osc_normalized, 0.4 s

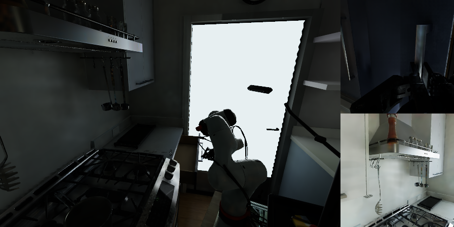R 335 -545 -79, 82 27 -50, 47 16 87, 13. Camera -59 660 694, 49 -82 -30, -86 -51 0

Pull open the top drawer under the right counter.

[-0.064, -0.021, 0.000, 0.000, 0.000, 0.000, 0.99]
